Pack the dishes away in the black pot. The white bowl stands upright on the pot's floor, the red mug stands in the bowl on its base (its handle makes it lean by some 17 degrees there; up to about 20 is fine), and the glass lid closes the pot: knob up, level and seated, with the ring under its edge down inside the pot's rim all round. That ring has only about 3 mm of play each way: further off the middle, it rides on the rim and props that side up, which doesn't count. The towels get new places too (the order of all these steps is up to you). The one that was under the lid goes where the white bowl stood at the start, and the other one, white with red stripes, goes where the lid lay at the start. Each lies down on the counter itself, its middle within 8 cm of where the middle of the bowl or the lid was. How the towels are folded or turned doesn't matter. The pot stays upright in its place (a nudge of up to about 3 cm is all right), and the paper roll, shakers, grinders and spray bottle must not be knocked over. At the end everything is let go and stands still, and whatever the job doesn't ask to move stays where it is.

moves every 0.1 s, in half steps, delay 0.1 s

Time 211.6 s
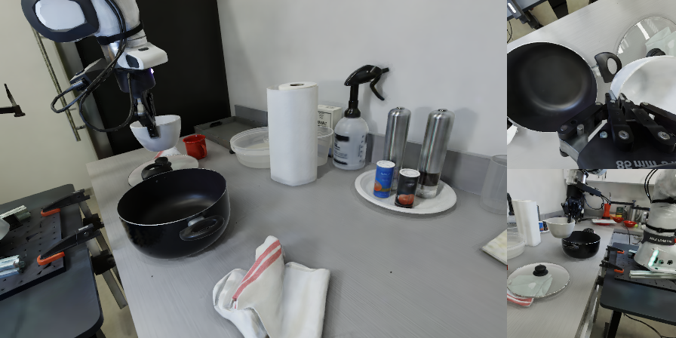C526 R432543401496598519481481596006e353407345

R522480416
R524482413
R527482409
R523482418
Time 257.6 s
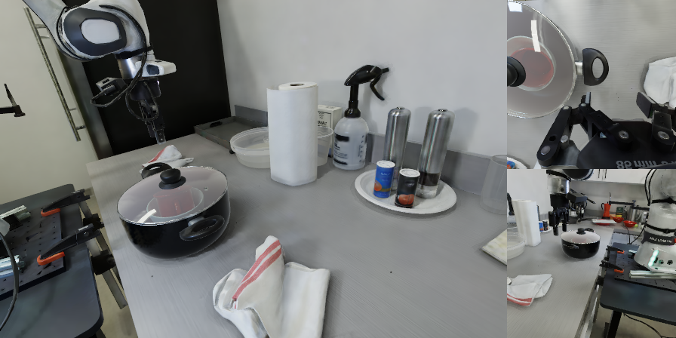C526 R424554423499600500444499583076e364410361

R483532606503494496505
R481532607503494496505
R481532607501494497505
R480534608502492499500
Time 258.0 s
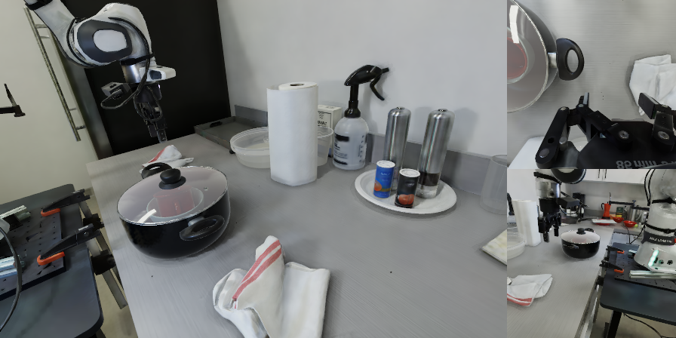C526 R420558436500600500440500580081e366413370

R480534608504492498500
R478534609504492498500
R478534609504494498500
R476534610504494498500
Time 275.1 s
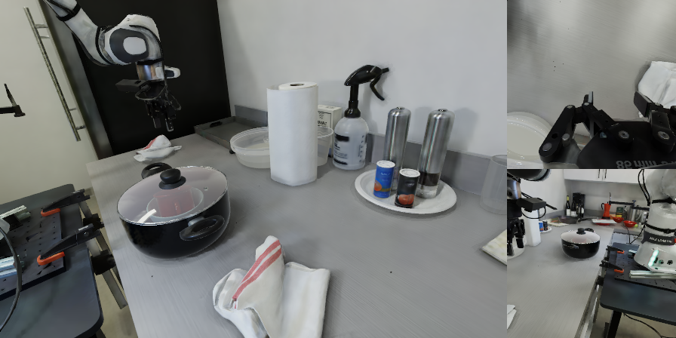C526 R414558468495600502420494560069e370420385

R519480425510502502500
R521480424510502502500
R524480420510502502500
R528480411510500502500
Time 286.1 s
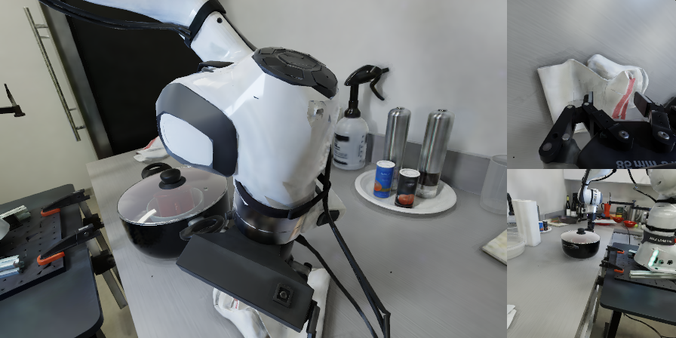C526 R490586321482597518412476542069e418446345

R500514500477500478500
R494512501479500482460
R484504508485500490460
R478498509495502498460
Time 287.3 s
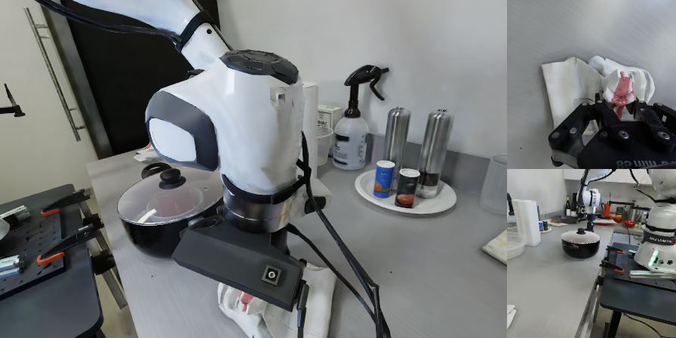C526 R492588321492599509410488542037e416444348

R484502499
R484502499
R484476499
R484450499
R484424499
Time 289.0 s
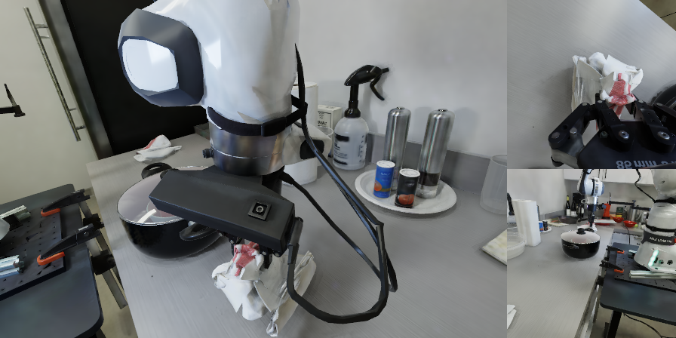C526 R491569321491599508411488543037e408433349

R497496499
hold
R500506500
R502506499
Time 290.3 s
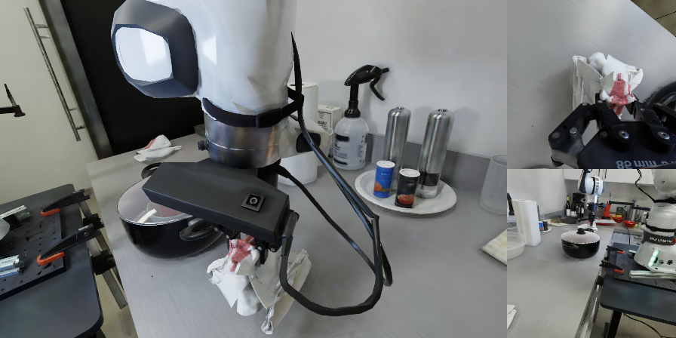C526 R490568321490599509411487543036e407432349

R506502499
R506502499
R506502499
R504502500
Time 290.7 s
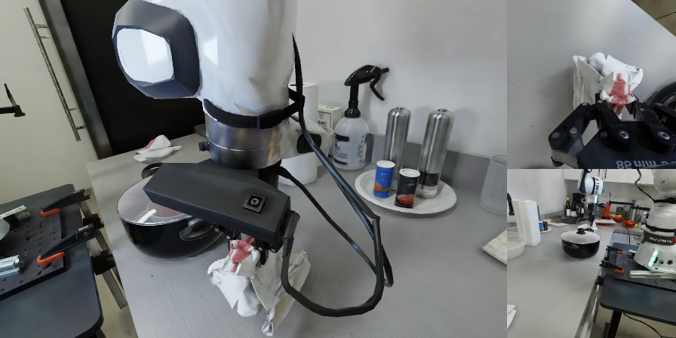C526 R490568321490599508411487543036e407432349

hold
hold
hold
hold
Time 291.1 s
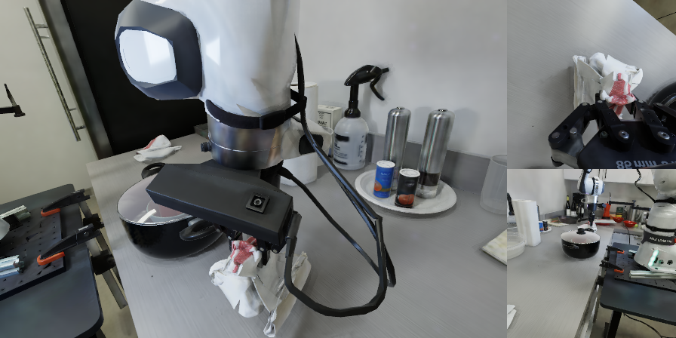C526 R490568321490599508411487543036e407432349

hold
hold
hold
hold
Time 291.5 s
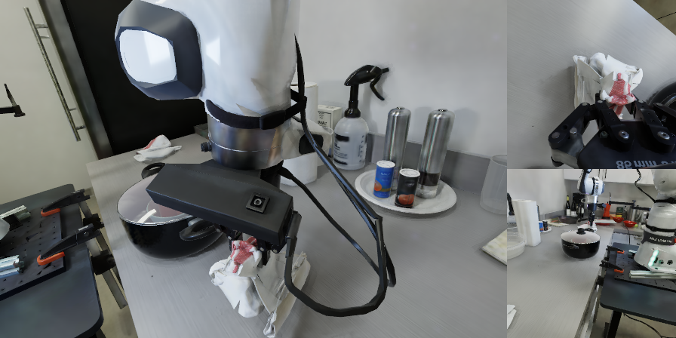C526 R490568321490599508411487543036e407432349

hold
hold
hold
hold
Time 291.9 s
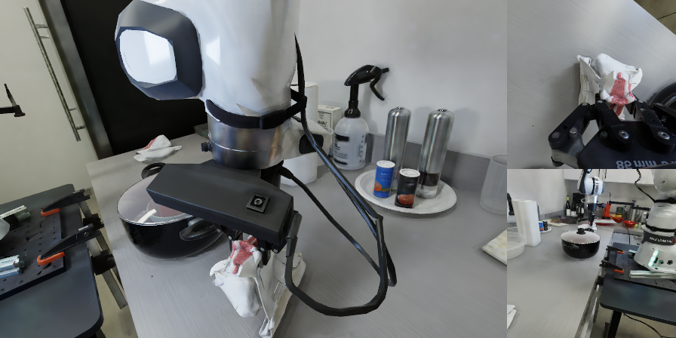C526 R490568321490599508411488543036e407432349

hold
hold
hold
hold
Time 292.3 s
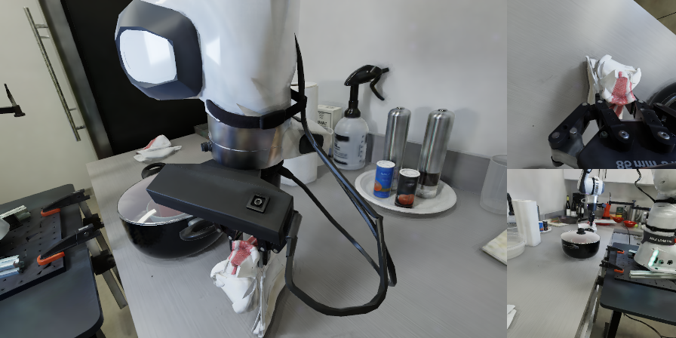C526 R490568321490599508411488543036e407432349

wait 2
R497456499
R497412499
R497370499
R492340502
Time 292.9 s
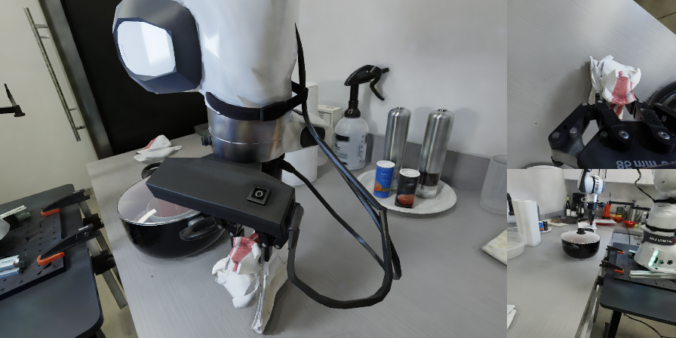C526 R492563320492599508411489543036e404429348

R487328505
R481330507
R473340517
R466348527
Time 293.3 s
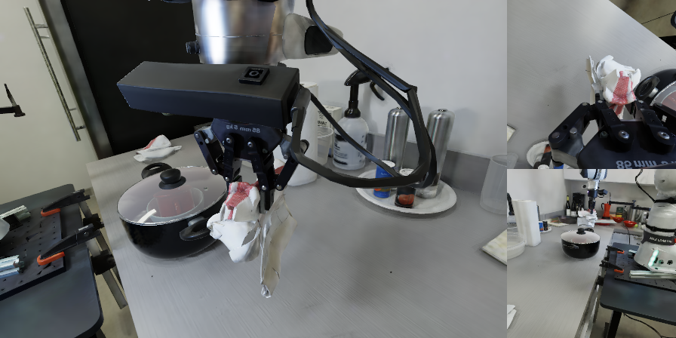C526 R493539320493599509411490543036e394421347

R454362551499498503490
R446372569498498501467
R437404583497496499475
R426434588496494497482
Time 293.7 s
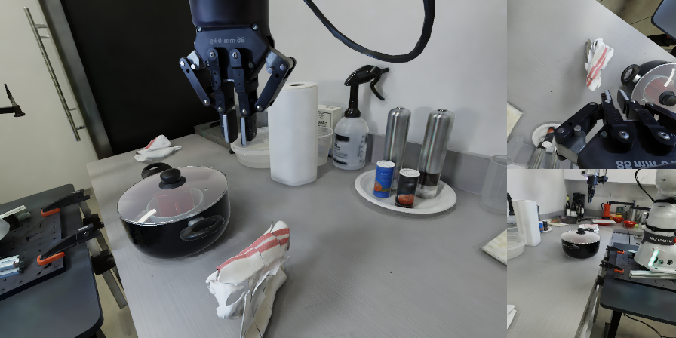C526 R491519328495600508410492543011e384415346

R500500500500500500489
R500500500500500500495
R509510482
R506508495
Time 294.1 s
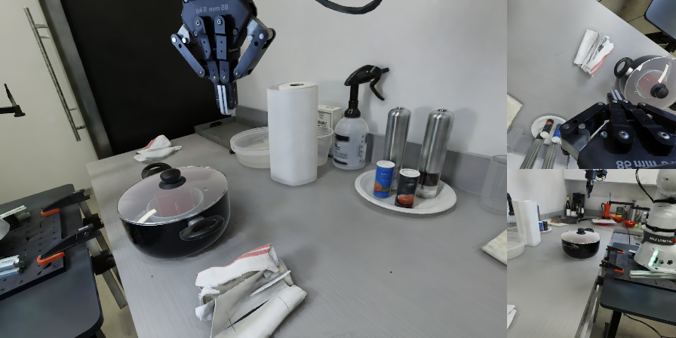C526 R489516331496600507410493543000e378413345

R505502502
R505502502
R505502502
R507528501497506504514
R511556499495514507511
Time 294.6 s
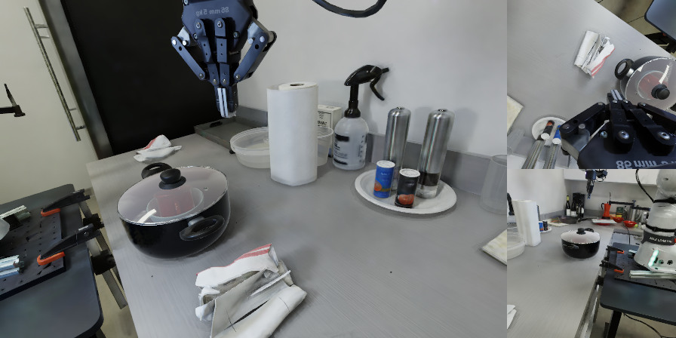C526 R489517331496600507410493543003e380413346

R512580498493522508519
R514596497492526511510
R514600497490528512519
R515598494490530512511
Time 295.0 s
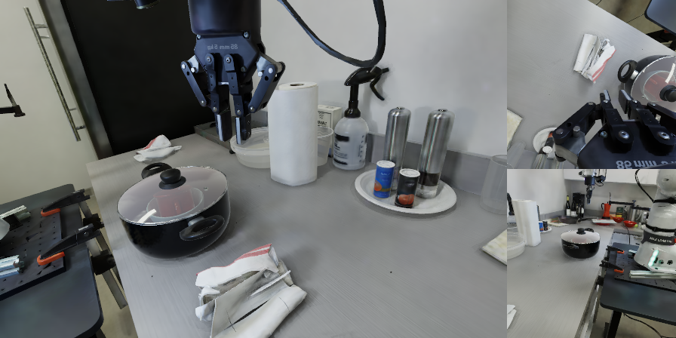C526 R490529330491600504415491552024e386416348

R518592495489530510521
R518590495489530510511
R518590495489530510521
R516590496489532510512
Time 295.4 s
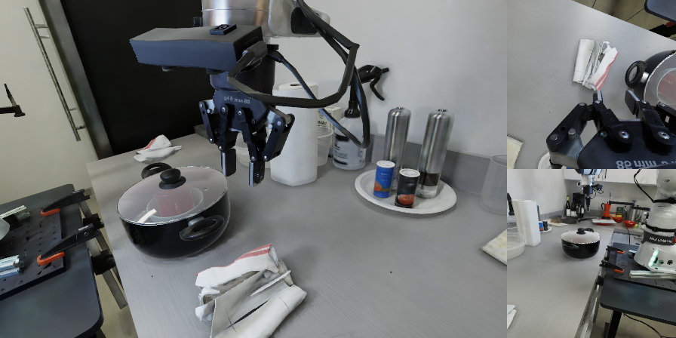C526 R491543329486599500424489564044e395422351

R518592495488532511522
R518592495488532511513
R517566498490522507511
R517560498492520506514
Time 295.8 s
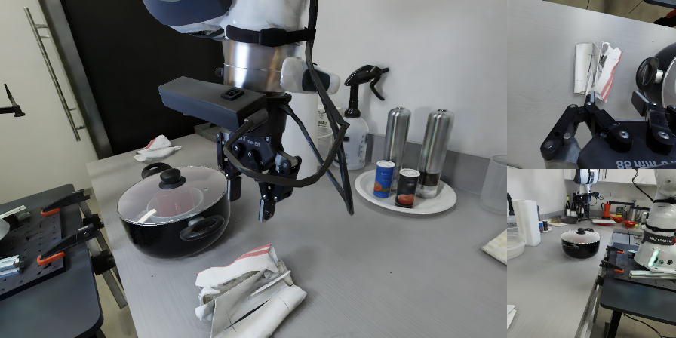C526 R492556328481598497433489574067e403429354

R515554499494520505511
R513550500494520505508
R511538499496516505500
R509534500497514504511
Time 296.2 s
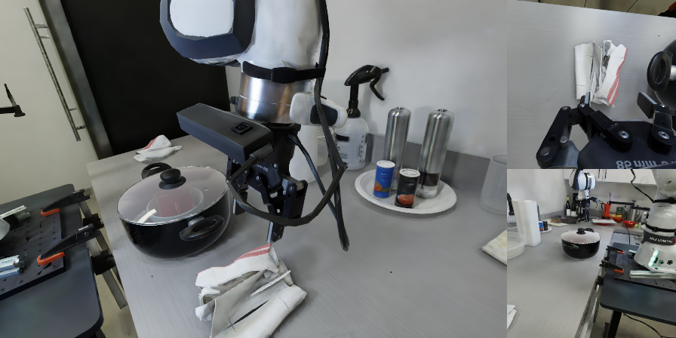C526 R493563328478597495439490579077e408434356

R509530500497514504511
R509526500497514504509
R506524499497512504500
R506524499499512503500
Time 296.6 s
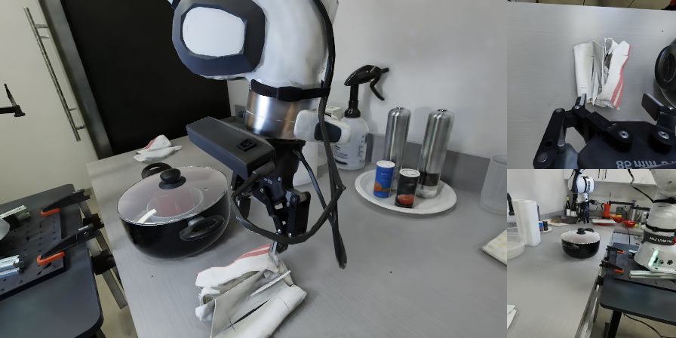C526 R494567328477597494443491581088e411438357

R504522500499512503500
R504522500499512503500
R504518500499510503500
R504514503499508503500
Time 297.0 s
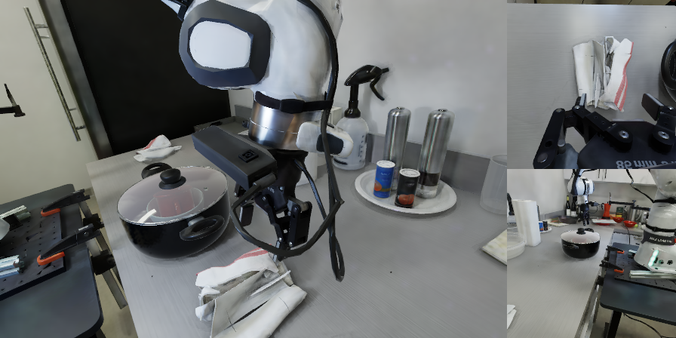C526 R494570327476597494445492583088e413440357

R504508503501506502500
R502504504501506502500
R502500504501506502500
R500500504501506502500
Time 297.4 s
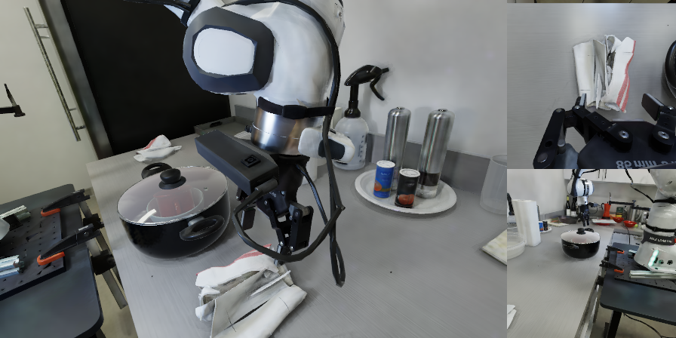C526 R494571327476597493446492584088e413441358

R500500504501506502500
hold
R497500504
R496500502
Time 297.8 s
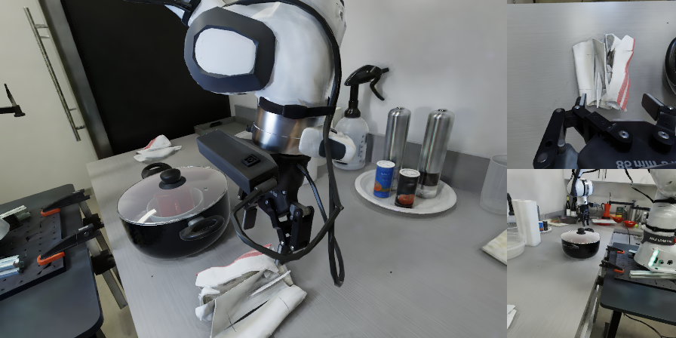C526 R495571327475597494448492585088e414441358

hold
hold
hold
hold
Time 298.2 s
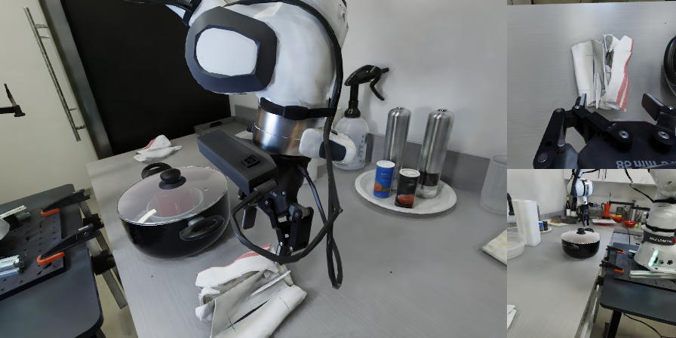C526 R494571327475597495448491585088e414442357

hold
R491526500
R484548499
R483550498
R484556495
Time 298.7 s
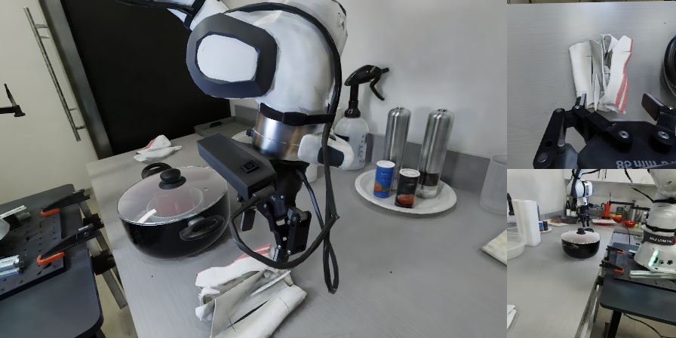C526 R493575328473596495449490585088e415443357

R487552493
R489546492
R490540494
R490528494502496495500
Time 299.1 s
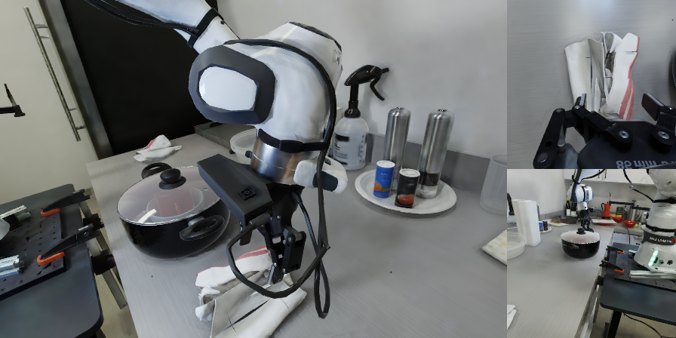C526 R491582328472596495449490586088e417446357

R491524496502496495500
R493520495502496495500
R493520495502496495500
R493522495500496496500
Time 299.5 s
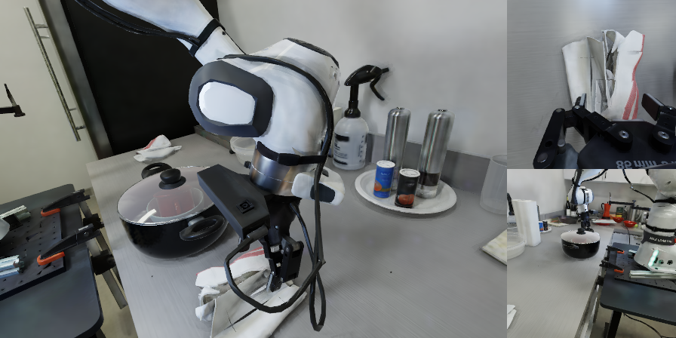C526 R490585327472596496450489586088e418448357

R493520495499494494500
R493518495499494494500
R493514495501494493500
R493510495502496495500
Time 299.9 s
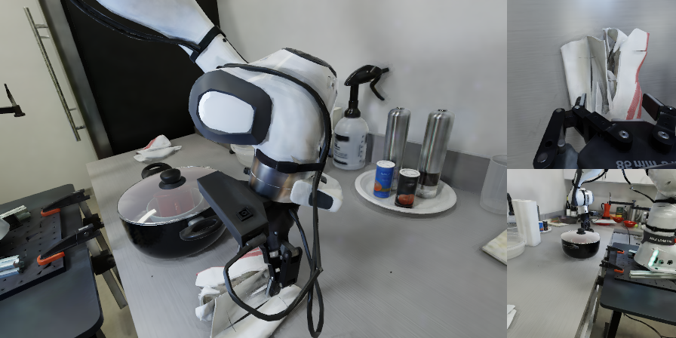C526 R490587327472596495450490586088e418449357

R495506496502496495500
R495504496500496496500
R495502496500494496500
R495502496500494496500
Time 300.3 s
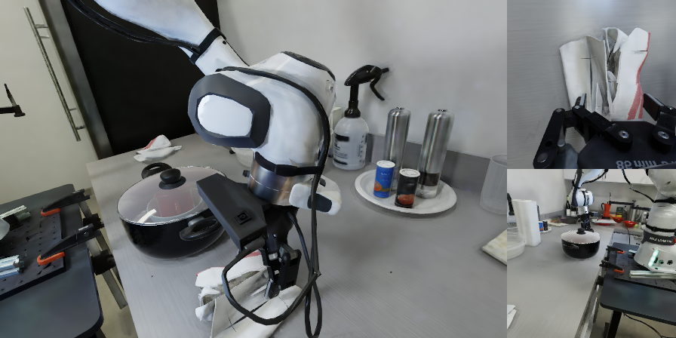C526 R490588327472596496450490586088e419449357

R495502496500496496500
R495500498
R494496501
R497492504
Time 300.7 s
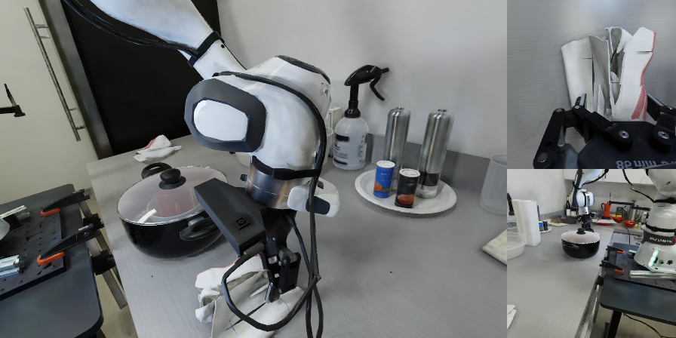C526 R490589326474596495448491585088e418449357

R497490504
R498490505
R497492504
R498496501
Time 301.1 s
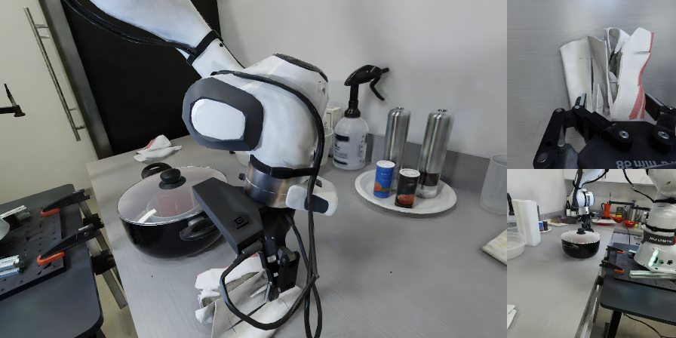C526 R489588327475597495448491585088e418448357

hold
hold
hold
hold
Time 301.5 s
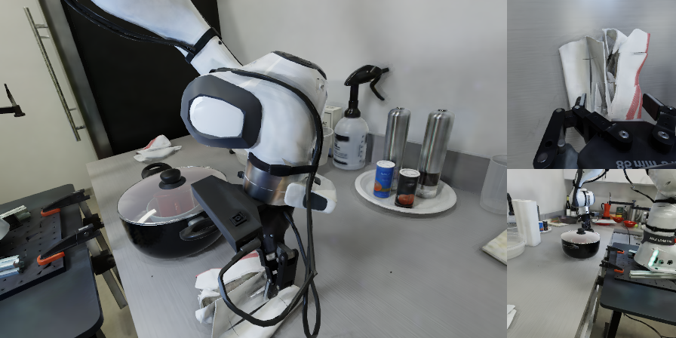C526 R489588327475597495448491585088e418448357

hold
hold
R502502499500500500460
R502502499500500500460
R502502499500500500460
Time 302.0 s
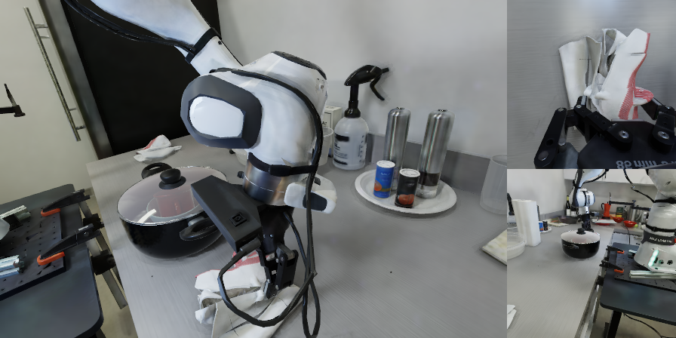C526 R489588327475597495448491585075e418448357

R502502499500500500460
R502502499500500500460
R499504498500500500460
R497506499498500501460
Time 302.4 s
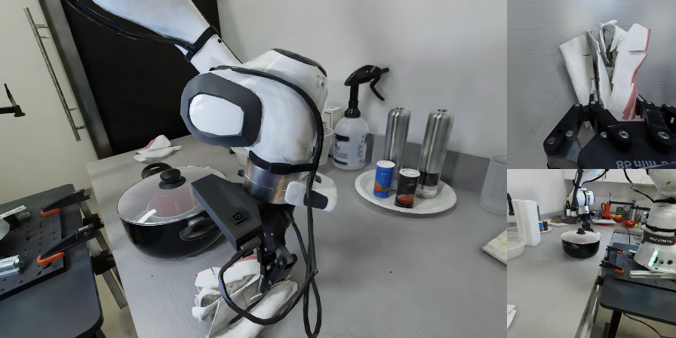C526 R490587327475597495448491585053e418448357

R497506499498500501460
R497506499498500501460
R497506499
R497506499
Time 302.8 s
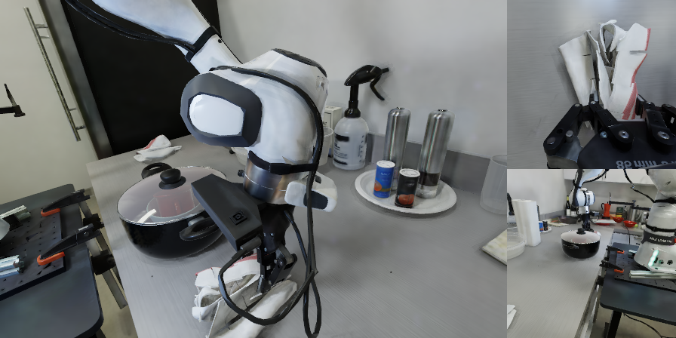C526 R489587327475597495448491585053e418448357

R497506499
R499506498
R502482499
R505460497
R509438495
R510416497
R511400499
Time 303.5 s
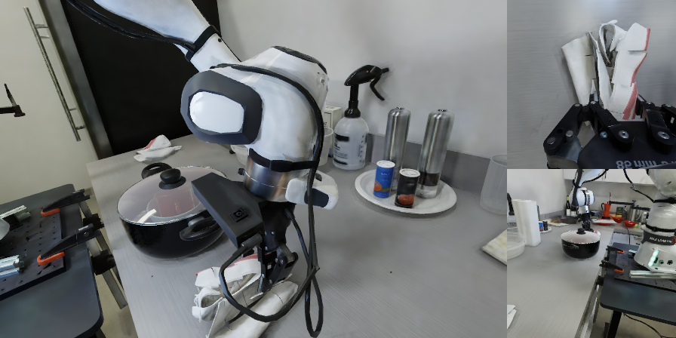C526 R490585326475597494448492585053e417446358

R511388499
R510384497
R509386495
R507410496
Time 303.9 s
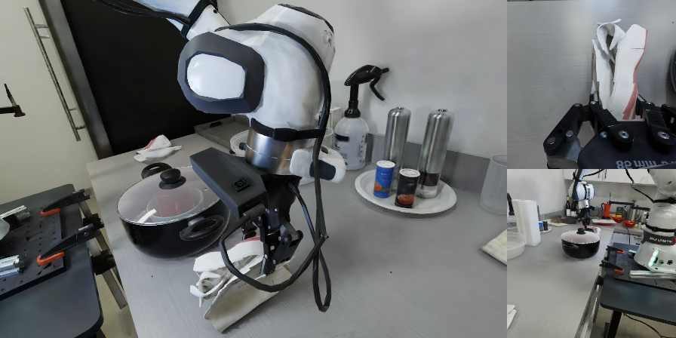C526 R492574326476597495448491585053e414442357

R503434496
R500454496
R500466496
R499468494
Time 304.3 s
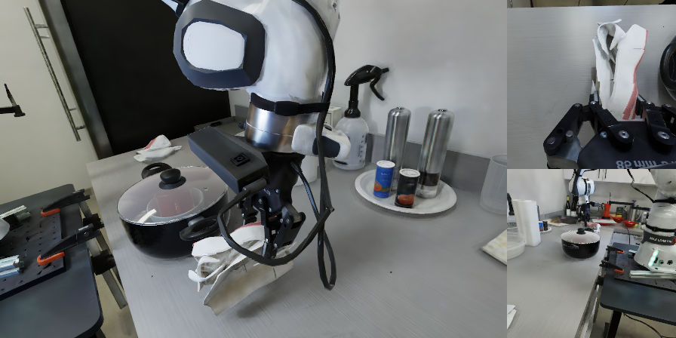C526 R493570327476597496448491585053e412439357

R500468496
R501470497
R504476498
R502484499
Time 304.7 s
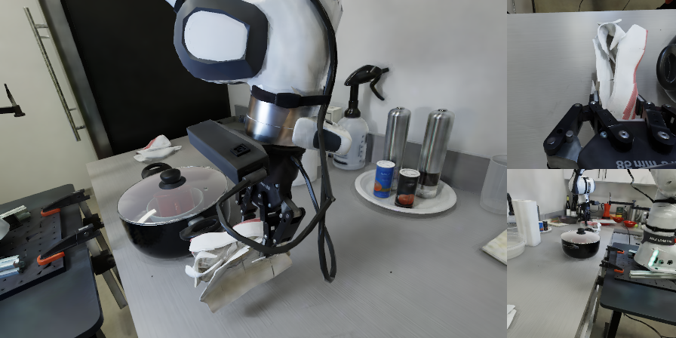C526 R492566326475597494448491585053e411438356

R502494499
R499502498
R499506498
R499506498
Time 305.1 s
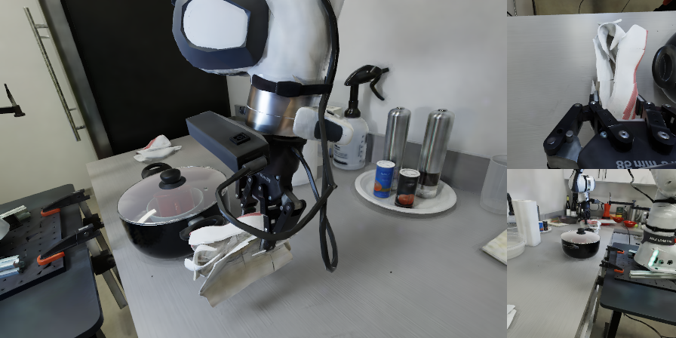C526 R492565326475597495449491585053e411437356

R499506498
R499506498
R500506500
R500506500
R501506502
R501506502
R501504502
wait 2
